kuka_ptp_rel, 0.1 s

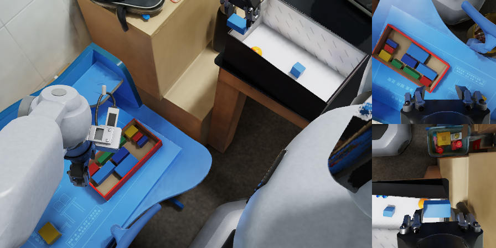R joints -84 -53 31 111 48 -21 -57, 371 -391 194, -1 -17 -99, 100 -4 0, 54. L joints -59 -62 105 -103 -16 2 57, 449 124 114, 7 6 -100, -50 87 2, 62. Camera 126 184 912, 24 -33 -91, -81 -58 0

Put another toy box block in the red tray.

R: GRIP(47.1)
L: PTP_REL {A1 1.24, A2 -0.01, A3 3.34, A4 2.91, A5 -5.10, A6 3.87, A7 -2.05}
L: GRIP(60.6)
